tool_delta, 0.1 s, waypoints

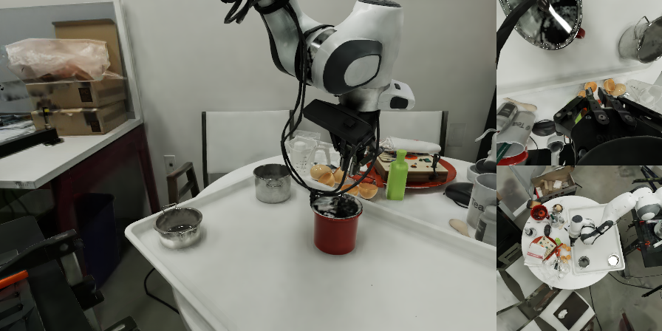R 210 303 672, 0 96 28, -56 -23 79, 19. Camera 403, -2 39 92, 100 6 0

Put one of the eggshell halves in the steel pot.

R481489518497498498499
